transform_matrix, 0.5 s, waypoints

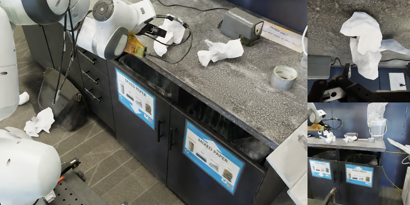R 717 274 115, 77 17 -62, -21 98 1, 88. Camera -28 -452 752, 51 50 -70, 70 -72 0
matrix: -0.605 -0.210 0.768 0.717 -0.120 0.978 0.173 0.274 -0.787 0.012 -0.617 0.115; gripper: 0.088

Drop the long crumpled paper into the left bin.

matrix: -0.599 -0.209 0.773 0.731 -0.131 0.978 0.162 0.275 -0.790 -0.004 -0.613 0.115
